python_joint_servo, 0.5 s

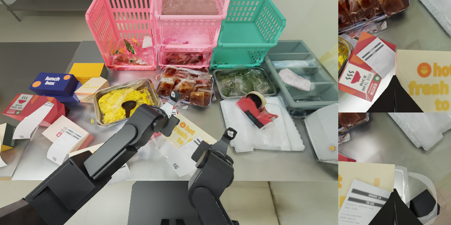R joints 19 -4 35 -118 32 -63 82, 331 -118 141, 44 -22 -87, -57 -82 -8, 0. L joints 11 -17 -45 111 21 12 -77, 444 22 150, 34 -34 -87, -62 -78 6, 0. Torso joints 0. Base. Camera 218 23 626, 49 0 -87, 1 -100 0
right.servo_j([0.332, -0.076, 0.613, -2.051, 0.555, -1.101, 1.438])
right.gripper.move(0.000)
left.servo_j([0.197, -0.290, -0.780, 1.937, 0.364, 0.209, -1.346])
left.gripper.move(0.000)
torso.move(0.000)
base.move(0.000, 0.000, 0.000)

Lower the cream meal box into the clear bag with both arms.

right.servo_j([0.345, -0.052, 0.728, -2.065, 0.595, -1.160, 1.446])
left.servo_j([0.136, -0.333, -0.796, 2.015, 0.352, 0.260, -1.330])
